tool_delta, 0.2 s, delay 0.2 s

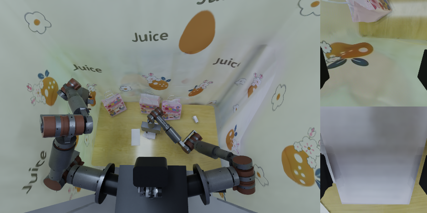R -57 1266 323, -1 100 -7, 98 0 -21, 70. L -458 956 438, 0 96 29, -2 29 -96, 72. Camera 1309, 1 92 40, 100 -1 0

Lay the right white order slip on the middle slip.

R502478514499501501498 L498499498500500500499
